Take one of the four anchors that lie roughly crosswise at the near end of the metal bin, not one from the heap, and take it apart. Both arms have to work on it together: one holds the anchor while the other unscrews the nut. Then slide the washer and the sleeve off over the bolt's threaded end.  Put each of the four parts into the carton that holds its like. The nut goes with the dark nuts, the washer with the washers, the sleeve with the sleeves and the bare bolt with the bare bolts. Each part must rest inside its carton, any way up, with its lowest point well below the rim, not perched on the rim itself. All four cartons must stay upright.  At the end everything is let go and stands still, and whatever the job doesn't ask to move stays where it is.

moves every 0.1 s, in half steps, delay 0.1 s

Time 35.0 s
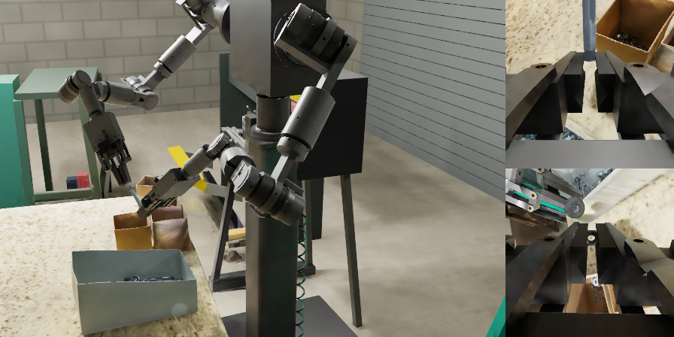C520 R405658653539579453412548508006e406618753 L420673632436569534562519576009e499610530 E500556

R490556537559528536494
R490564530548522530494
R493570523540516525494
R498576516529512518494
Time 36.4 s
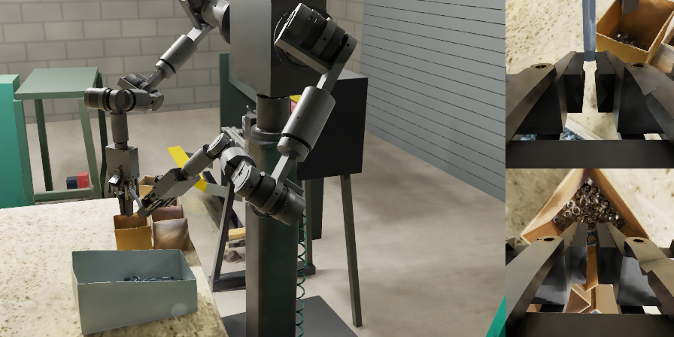C520 R402687662501600499411501546006e414614735 L420673632436569534561519576009e499610530 E500556

R515558506
R515576506
R509568506
R503554503
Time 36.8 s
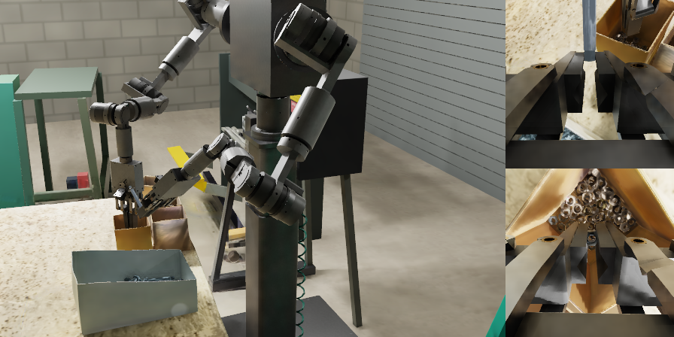C520 R405700663501600499412501547006e418618737 L420673632436569534561519576009e499610530 E500556

R502544501
R502536501
R500526500
R500520500
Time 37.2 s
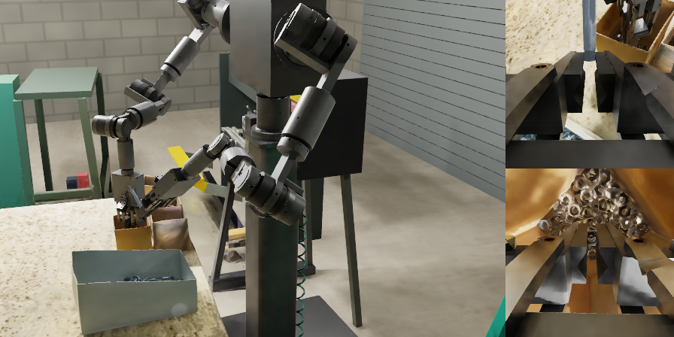C520 R405709663501600499412501547006e420619737 L420673632436569534561519576009e499610530 E500556

R500510500500502500514
R500504500500502500507
R500502500500500500505
hold
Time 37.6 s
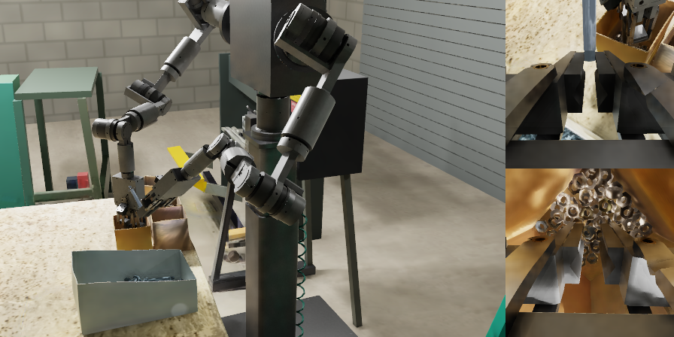C520 R405710663500600499412501547013e420619737 L420673632436569534561519576009e499610530 E500556

hold
hold
hold
hold
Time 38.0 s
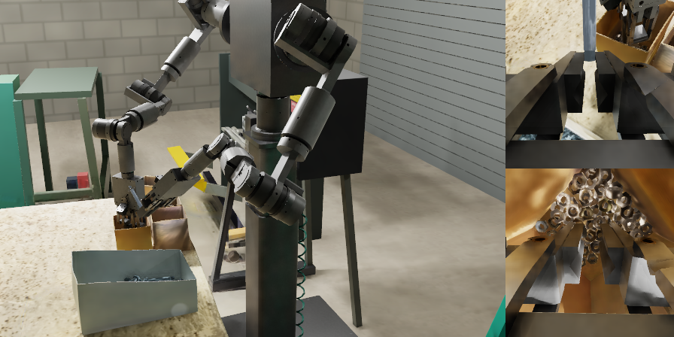C520 R405710663500600499412501547013e420619737 L420673632436569534561519576009e499610530 E500556

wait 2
R500482500
R500464500
R500434500
R498410499
R499400493494500493517
